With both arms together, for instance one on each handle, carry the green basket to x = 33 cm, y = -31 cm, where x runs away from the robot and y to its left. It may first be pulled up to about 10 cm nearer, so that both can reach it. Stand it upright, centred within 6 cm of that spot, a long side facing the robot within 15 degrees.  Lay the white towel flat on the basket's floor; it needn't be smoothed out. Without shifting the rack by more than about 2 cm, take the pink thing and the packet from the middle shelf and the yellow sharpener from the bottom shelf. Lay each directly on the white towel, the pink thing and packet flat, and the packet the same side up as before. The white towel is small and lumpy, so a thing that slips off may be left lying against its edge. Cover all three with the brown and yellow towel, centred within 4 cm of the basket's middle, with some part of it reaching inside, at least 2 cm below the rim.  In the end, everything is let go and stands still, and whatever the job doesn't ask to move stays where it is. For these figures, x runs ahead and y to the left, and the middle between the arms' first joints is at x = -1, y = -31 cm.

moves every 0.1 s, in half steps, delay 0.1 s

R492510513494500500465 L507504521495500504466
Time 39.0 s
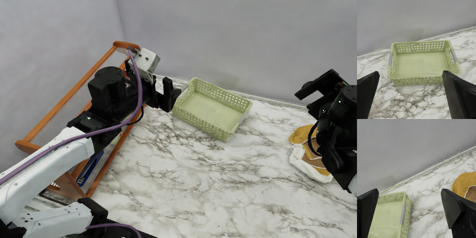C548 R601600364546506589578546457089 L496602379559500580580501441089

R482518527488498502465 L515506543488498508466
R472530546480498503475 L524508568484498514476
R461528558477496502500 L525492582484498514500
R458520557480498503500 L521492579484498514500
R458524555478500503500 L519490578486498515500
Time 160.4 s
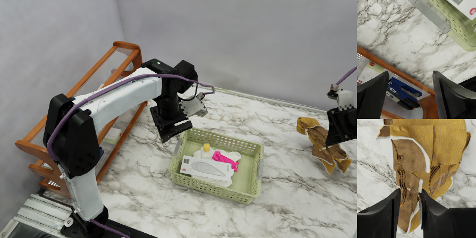C548 R629650362477590536594511532026 L489645365507598518544513411061

R525432523528498484490 L438478462497446478500
R521436522525498487490 L444482462497448480500
R512448517519498489490 L460484470498460482500
R507470513513498493490 L470488475498466484500
R502498506 L478490478497470484500
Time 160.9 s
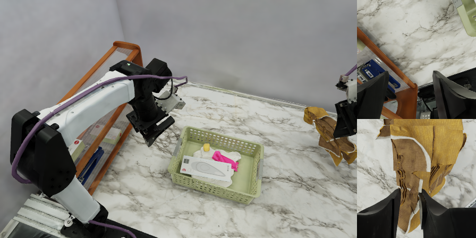C548 R633641364482587546594501534026 L478642360510598520565509425061

R498516501 L478494478495472487500
R497520499494502502490 L478492480497474486500
R497520497493502505490 L483492481498478488500
R496518495493502505490 L485492482499480490500
R496518495493502505490 L486492484499482490500
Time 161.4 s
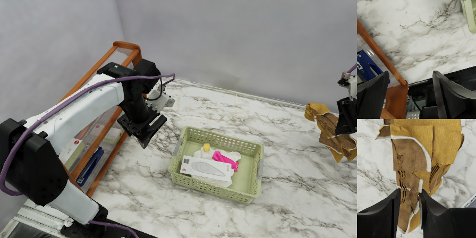C548 R633639365483586549594499535026 L474642357511597520576505435061

R496518495494502502490 L486494484499482490500
R496516495494502502490 L483494483499482490500
R497514497 L489492487499488490500
L494492489499492492500
L499494492497494492500
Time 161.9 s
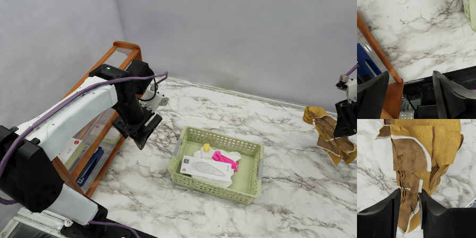C548 R633642364482587546594501535026 L471642355511597521580503440061

R503498503 L501496491498494494500
R503498503 L501496491498494494500
R505498502 L500496494498496494500
R503498503 L500496494500496494500
R505498502 L498496494
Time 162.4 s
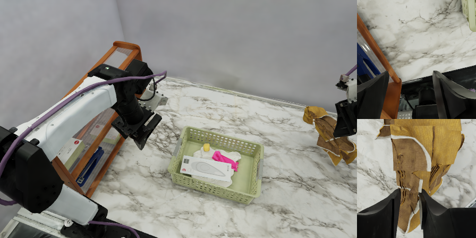C548 R633642364482587546594502534026 L471642355513597520581502442061

R503498503 L499498496
R503498503
hold
hold
hold
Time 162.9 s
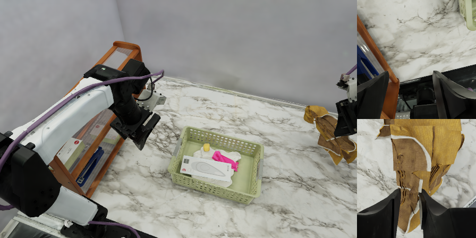C548 R633641365483587547594500534026 L471641354514597521582500443061

hold
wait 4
R486498503501492497490
R471494508502484495490
R444490515505470490490
R419486522507458485490
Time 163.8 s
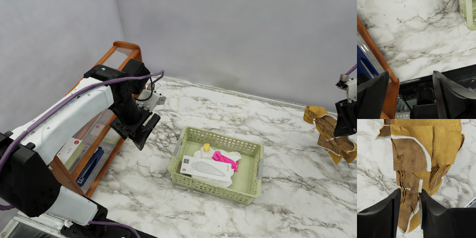C548 R632642365483587546594500535026 L471641354514597521582500443061

R401482526510448480490
R397478521511446477490
R431470509512460481490
R437458507514460480490
R438454509515458478490
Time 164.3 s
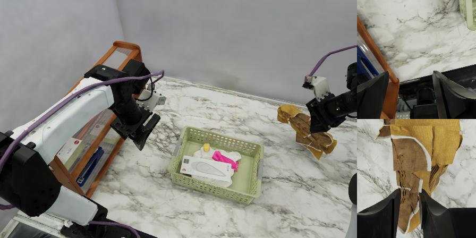C548 R615643371477588543581493558026 L471641354514597520582500443061

R449462505512466481490
R431464509515464482490
R422462513516464484490
R422462513517464483490
R412466514518466485490
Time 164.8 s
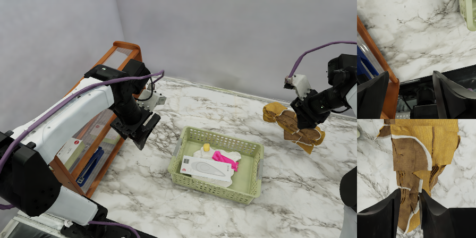C548 R604642374476588542567484572026 L471641354514597521582500443061

R410472515516468486490
R408474515517470488490
R434474510516478490490
R434478512516480490490
R434480510514482491490
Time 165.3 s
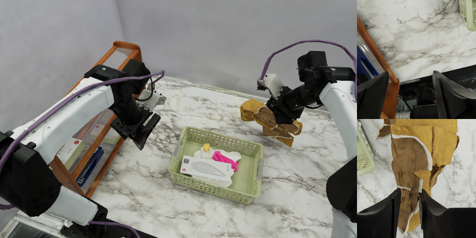C548 R587641379473586543553476581026 L471641354514597521582500443061

R421478515516478492490
R432480511514482493490
R429484514514480493490
R429488516514482493490
R421492521514480493490
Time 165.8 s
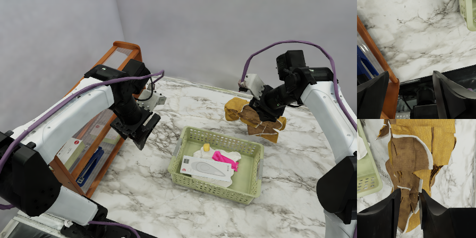C548 R574640382472585545544470584026 L471641354514597521582500443061

R432496517513482493490
R427502515511482494490
R426508513511482494490
R419510511510482492490
R414516492509484495490
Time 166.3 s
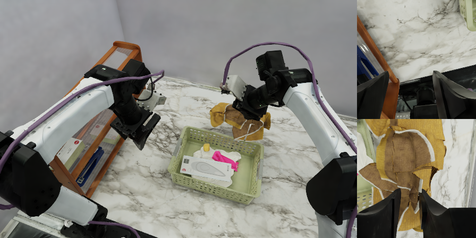C548 R560640383469583547535465587026 L471641354514597521582500443061

R416522472505486496490
R437522465503490497490
R452508447
R458484441510500503490
R466468446510502505490
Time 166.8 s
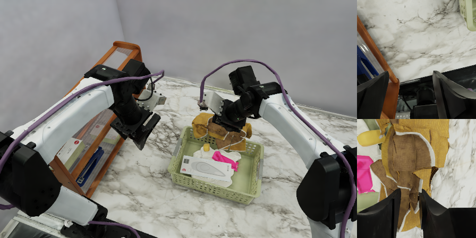C548 R546652377469586540526467591026 L471641354514597521582500443061

R462468441508502506490
R462480439506502506490
R474494443
R475496435499502503490
R476496430497504503490
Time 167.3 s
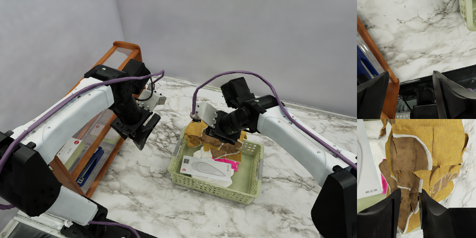C548 R539652365467586540527468591026 L471641354514597521582500443061

R475502416493504505490
R471500406493504505490
R470498409493504505490
R473498418495504504490
R481498434495504504490
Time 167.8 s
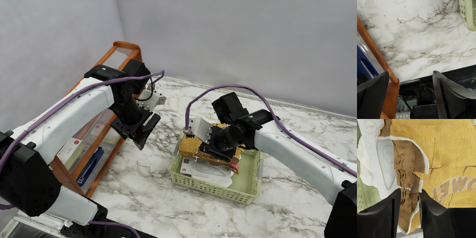C548 R534655350467588534528475593026 L471641354514597521582500443061

R489506451495504504490
R495510461495504504490
R495514468495502504490
R494510470
R493508473498498505490
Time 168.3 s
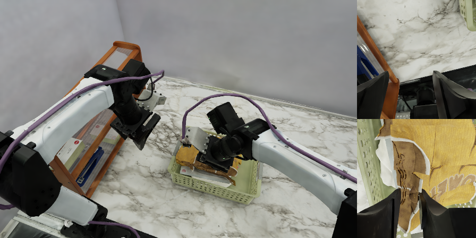C548 R533659345468590531530479593026 L471641354514597521582500443061

R493508475496498506490
R494508477496498506490
R492508477496498506490
R492512477494498506490
R492508477496498506490
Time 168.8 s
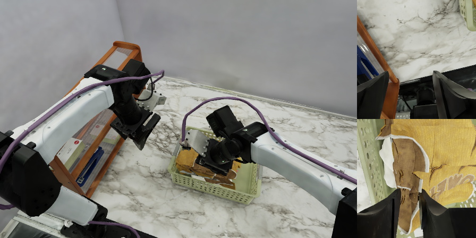C548 R533661343467590529531481593026 L471641354514597521582500443061

R493506479496496506490
R495504480498496505490
R495504480497496503490
R495502480
R496502482
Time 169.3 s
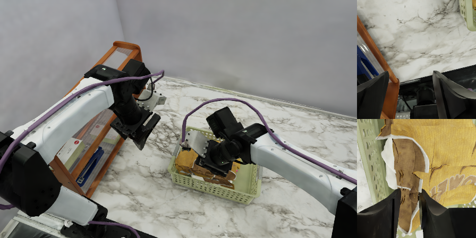C548 R532662343466590528531482593026 L471641354514597521582500443061

R497500484
R495494487
R495490493
R497488497
R500494500
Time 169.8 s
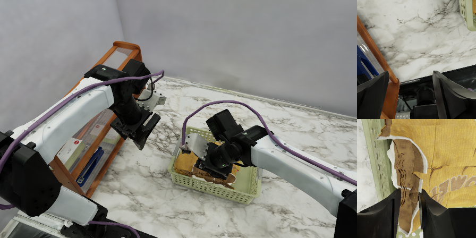C548 R532662341465590527530483594026 L471641354514597521582500443061

hold
R502504499
R502504499
R503504501
R503504501
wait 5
R513496500
R523488498
R527492497
R526496495
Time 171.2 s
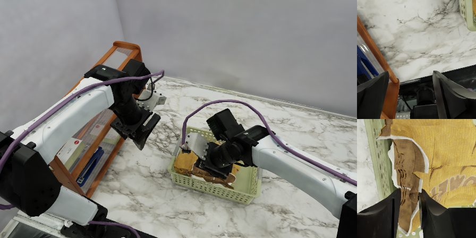C548 R532662341465590527530483594026 L471641354514597521582500443061

R528500496
R525500498
R519496500
R512492504
R506488506
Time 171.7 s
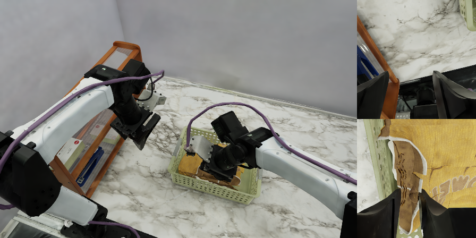C548 R535664339466591525530485594026 L471641354514597521582500443061

R506486506
R506488506
R506488506
R505488507
R502492506
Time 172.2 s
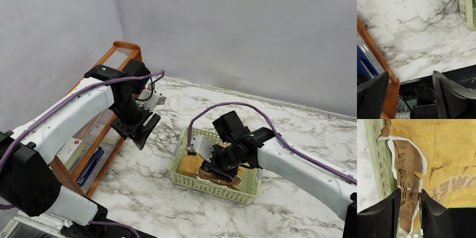C548 R536663339465590526530484594026 L471641354514597521582500443061

R499496504
hold
hold
hold
R499500503501502502530
R499500503501502502530
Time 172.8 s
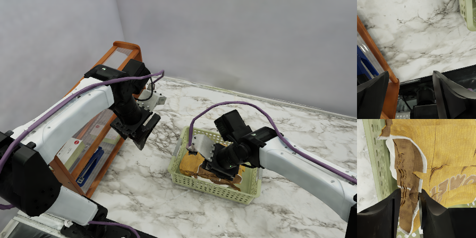C548 R536662340465590527529483594026 L471641354514597521582500443061

R501500502500502500529
hold
hold
hold
hold
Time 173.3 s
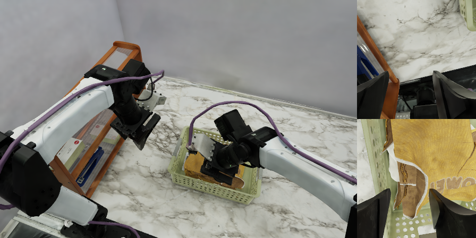C548 R536662340464589527529483594055 L471641354514597521582500443061

hold
hold
R505482496
R506460494
R510434492
R511406496
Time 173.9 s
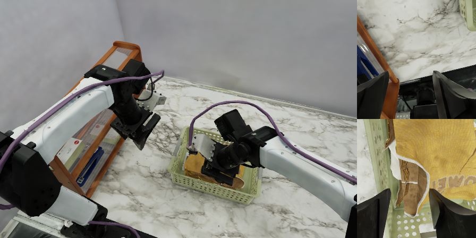C548 R537661339465590526529484594055 L471641354514597521582500443061

R528394490501510504500
R546398480498518505500
R568424470491532505500
R577444465488540508500
R581462465486546509500
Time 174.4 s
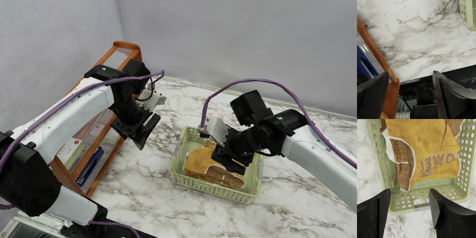C548 R545642339465588532541483590055 L471641354514597521582500443061

R579470466487550511500
R579478464487550511500
R577484460485550512500
R578486462485550512500
R570488465485546512500
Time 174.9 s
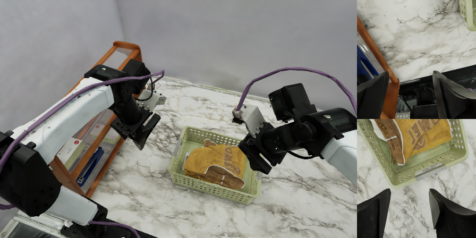C548 R560634335470586540566488575055 L471641354514597521582500443061

R549496470486536509500
R539500473486528509500
R530502477486524507500
R533502478487522507500
R527498480489520506500
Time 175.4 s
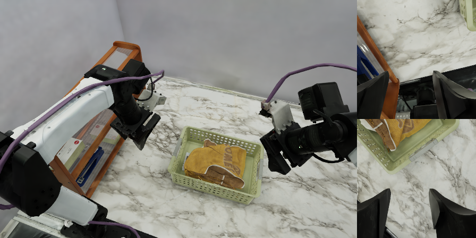C548 R572632331475587543582495557055 L471641354514597521582500443061

R520494485494516506500
R514494487496514506500
R511494490496512506500
R511494490496512506500
R512496492496512506500
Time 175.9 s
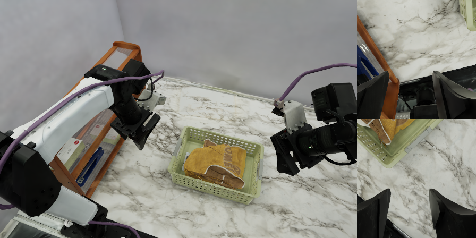C548 R576630329478587543587498550055 L471641354514597521582500443061

R512494492495510504500
R504496494497506503500
R501496496
R497494499
R497494499
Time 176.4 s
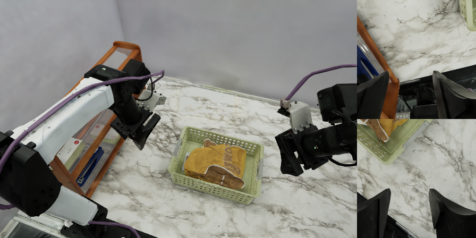C548 R578630328478588543589499546055 L471641354514597521582500443061

R496494499
R496494501
R496494501
R497494503
R499498503
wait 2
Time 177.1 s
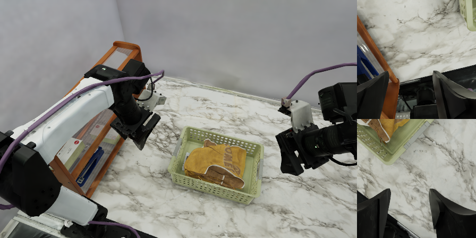C548 R578629328478587543589500546055 L471641354514597521582500443061

hold
hold
hold
hold
hold
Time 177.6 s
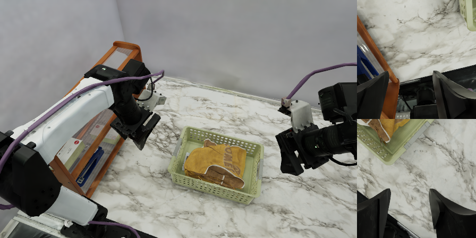C548 R578629328478587543589500546055 L471641354514597521582500443061

hold
hold
hold
hold
hold
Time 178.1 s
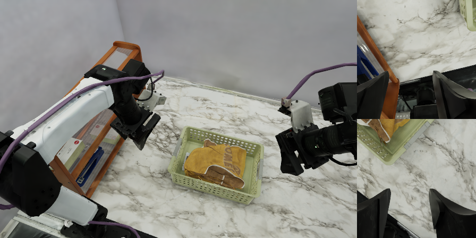C548 R578629328478587543589500546055 L471641354514597521582500443061

hold
